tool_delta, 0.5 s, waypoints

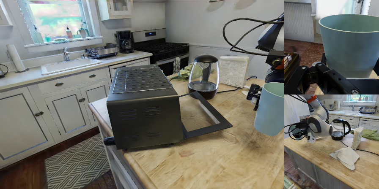R 334 235 302, -66 21 -72, -74 -3 67, 74. Camera 389, -3 45 89, 100 8 0

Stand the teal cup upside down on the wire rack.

R555551489484505442460
